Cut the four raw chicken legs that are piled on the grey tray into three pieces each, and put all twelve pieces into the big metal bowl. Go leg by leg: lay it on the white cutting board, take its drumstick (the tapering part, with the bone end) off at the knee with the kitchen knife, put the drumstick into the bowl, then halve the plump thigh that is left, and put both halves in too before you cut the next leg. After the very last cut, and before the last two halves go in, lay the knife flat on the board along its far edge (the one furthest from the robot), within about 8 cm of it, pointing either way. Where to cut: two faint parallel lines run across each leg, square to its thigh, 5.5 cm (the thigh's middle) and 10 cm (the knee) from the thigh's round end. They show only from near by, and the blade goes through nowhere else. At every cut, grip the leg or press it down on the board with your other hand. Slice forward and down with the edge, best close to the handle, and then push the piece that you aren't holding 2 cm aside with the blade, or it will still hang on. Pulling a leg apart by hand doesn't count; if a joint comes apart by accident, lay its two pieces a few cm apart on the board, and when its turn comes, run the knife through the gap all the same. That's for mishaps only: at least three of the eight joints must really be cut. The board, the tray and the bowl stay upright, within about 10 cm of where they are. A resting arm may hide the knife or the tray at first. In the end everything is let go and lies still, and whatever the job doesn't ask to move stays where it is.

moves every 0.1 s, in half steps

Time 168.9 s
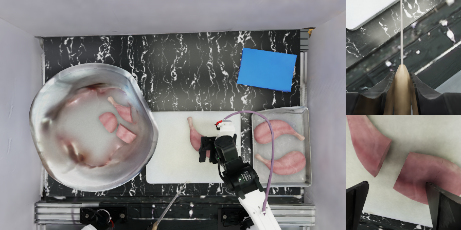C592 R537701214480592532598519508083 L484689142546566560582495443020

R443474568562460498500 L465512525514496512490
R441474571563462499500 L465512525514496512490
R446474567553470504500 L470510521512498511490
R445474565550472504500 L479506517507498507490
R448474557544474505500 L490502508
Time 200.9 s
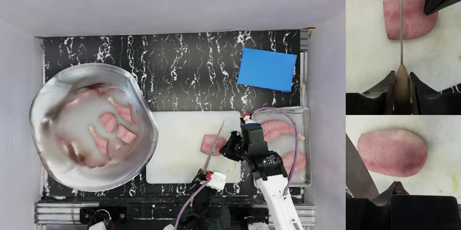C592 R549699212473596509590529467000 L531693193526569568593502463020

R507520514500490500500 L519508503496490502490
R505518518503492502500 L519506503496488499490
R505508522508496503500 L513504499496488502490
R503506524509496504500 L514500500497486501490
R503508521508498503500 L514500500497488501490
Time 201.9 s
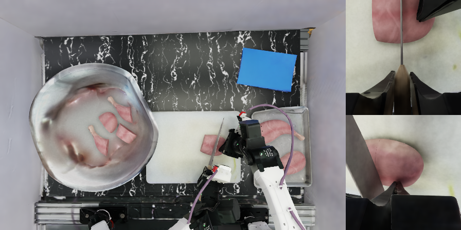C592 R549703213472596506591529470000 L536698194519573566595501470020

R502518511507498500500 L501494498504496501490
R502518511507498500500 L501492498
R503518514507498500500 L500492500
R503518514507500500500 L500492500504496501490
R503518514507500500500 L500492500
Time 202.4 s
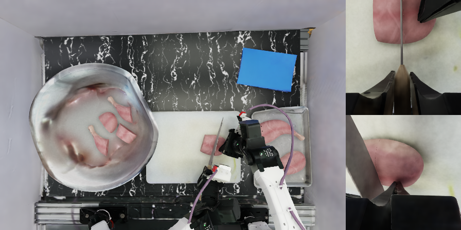C592 R549703213472596506591529470000 L536697195519572567596502472020

R501518513507498500500 L499492502
R501518513507498500500
R504518512507500500500 L498502496
R502518511507500500500 L501504496
R501518513507498500500 L501502496
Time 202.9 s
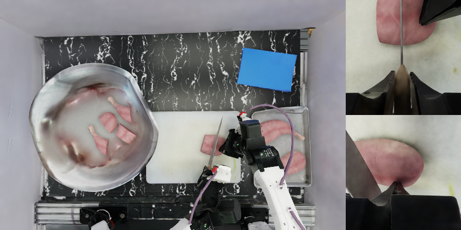C592 R549703213471596506591529470000 L536697195517571568596502473020

R501518513506498499500
R502518511506498499500
R503518514506498499500
R501518513506498499500
R504518512506498499500 L501508498
R503518514506498499500 L501516498499502497490
R503518514506498499500 L500524500
R501518513506498499500 L501532503
R501518513506498499500 L500536507
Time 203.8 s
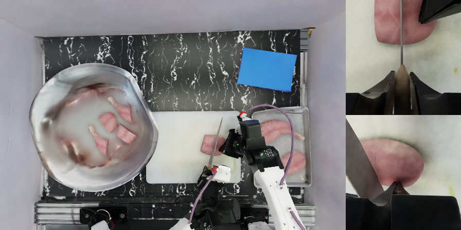C592 R549703213471596506591529470000 L536698195518571568596501473020

R503518514506498499500 L501534513
R503518514506498499500 L500540514
R501518513506498499500 L499542516
R503518514506498499500 L497534515
R503518514506498499500 L498530518
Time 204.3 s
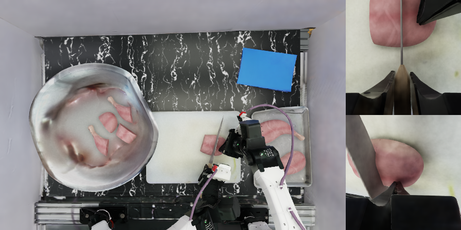C592 R549703213471596506591529470000 L537701195519570569596502472020

R503518514506498499500 L497534519
R503518514506498499500 L498538521
R501518513506498499500 L499542523
R504518512506498499500 L500544526
R504518512506498499500 L498548528
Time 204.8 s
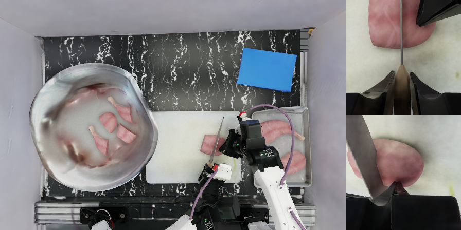C592 R549703213471596506591529470000 L537701196519570569596502471020

R501518513506498499500 L500546526
R504518512506498499500 L498546525
R503518514506498499500 L499544523
R503518514506498499500 L497544522
R503518514506500499500 L497544522
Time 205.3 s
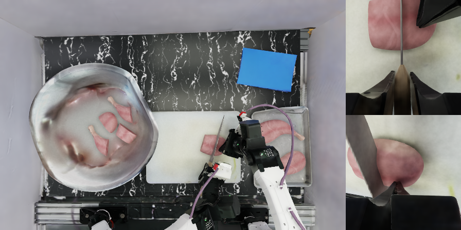C592 R549703213471596506591529470000 L537702197519570569596502471020

R503518514506498499500 L497542522
R503518514506498499500 L498540518
R502518511506498499500 L497538515
R501518513506498499500 L496530509
R502518511506498499500 L494512498496504502490
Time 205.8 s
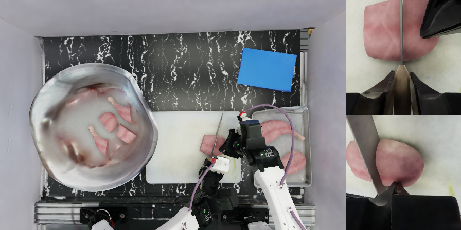C592 R549703213471596506591529470000 L538706201520569569596500473020

R502518511506498499500 L492512490496504507490
R502518511506498499500 L491512489496504507490
R502518511506498499500 L491512489494504506490
R502518511506498499500 L491512489494504506490
R502518511506498499500 L491510489494502506490
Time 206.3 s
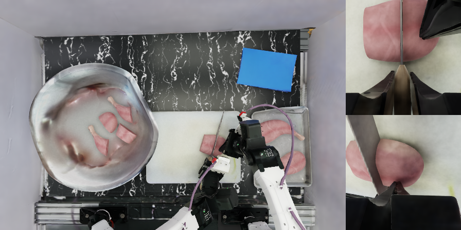C592 R549703213471596506591529470000 L538706201520569569596500472020

R502518511506498499500 L489510491497502505490
R501518513506498499500 L489510491497502505490
R502518511506498499500 L489510491497502505490
R502518511506498499500 L489510491496502507490
R502518511506498499500 L489510491496500507490
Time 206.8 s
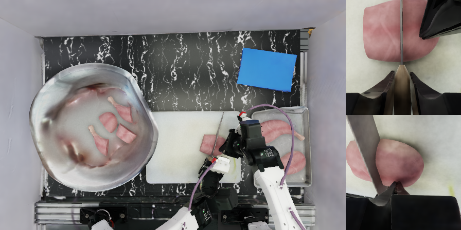C592 R549703213471596506591529470000 L538706201521569569596500472020

R502518511506498499500 L489510491496500507490
R502518511506498499500 L487500491493500507490
R502518511506498499500 L486488493493500507490
R502518511506498499500 L477486495493500507490
R502518511506498499500 L472486498494500506490
R502518511506498499500 L468484498494500506490
R502518511506498499500 L462484499496500507490
R502518511506498499500 L460484500497500508490
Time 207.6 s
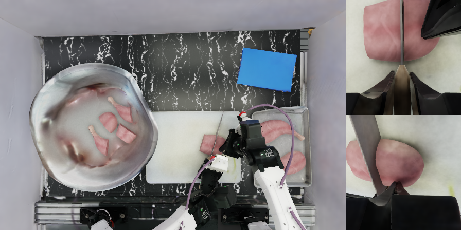C592 R549703213471596506591529470000 L538706201523571566596496471020

R504518512506498499500 L456484502501500510490
R502518511506498499500 L456484502502500511490
R502518511506498499500 L457484503515498510490
R502518511506498499500 L463484505527498506490
R504518512506498499500 L468482508541496503490
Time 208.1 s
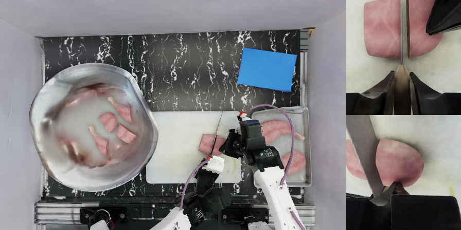C592 R549703213471596506591529470000 L535706200527568568595493469020

R504518512506500499500 L472482510551494503490
R504518512506500499500 L475480512557492501490
R502518511506500499500 L478478514559492498490
R504518512506500499500 L479476517555490496490
R502518511506500499500 L481476518553490497490
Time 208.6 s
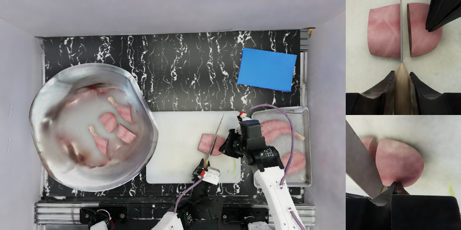C592 R549703213471596506591529470000 L534706200532546583594495467020

R502518511506500499500 L481476518540490500490
R504518512507500497500 L482478517530488505490
R504518512506500499500 L486478517521486504490
R502518511506498499500 L489480517517486504490
R501518513506498499500 L487480516515486503490
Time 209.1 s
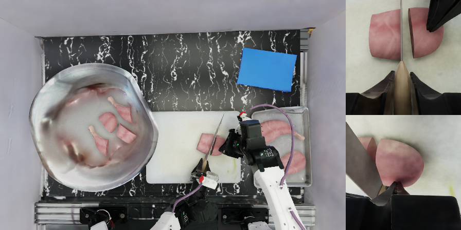C592 R549703213471596506591529470000 L533706200532538587594499465020

R502518511506500499500 L487480516513486502490
R502518511506500499500 L488480514512486501490
R502518511506498499500 L492480512510488499490
R502518511506500499500 L496480509507490497490
R504518512506500499500 L501482506505494496490
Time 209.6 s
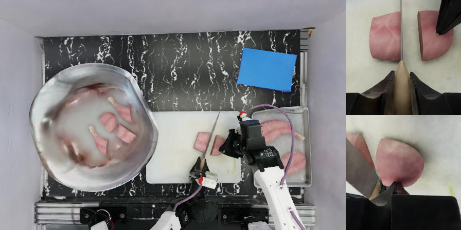C592 R549703213471596506591529471000 L531705202526535590595504470020

R504518512506500499500 L508482503504498493490
R502518511506500499500 L511484502502500494490
R502518511506500499500 L513484499500502493490
R504518512506500499500 L513486499500502493490
R504518512506500499500 L513486499500502493490
R502518511506500499500 L513486499500502493490
R504518512507500497500 L512486501500502493490
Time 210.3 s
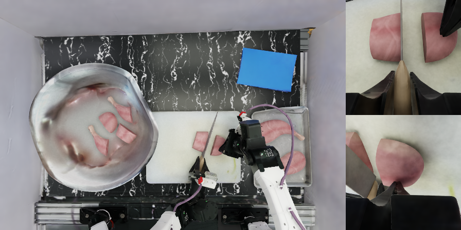C592 R549703213471596506591529471000 L530705202525534591596505472020

R504518512506500499500 L512486501500502493490
R502518511506500499500 L510488499500502493490
R501518513506498499500 L510490499499502494490
R502518511506500499500 L507492500
R502518511506500499500 L506494499
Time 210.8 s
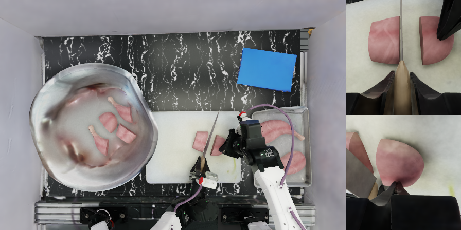C592 R549703213471596506591529471000 L531704202525533591596504472020

R502518511506500499500 L504496498
R502518511506498499500 L502498497
R502518511506500499500
R502518511506500499500
R502518511506500499500
R502518511506500499500
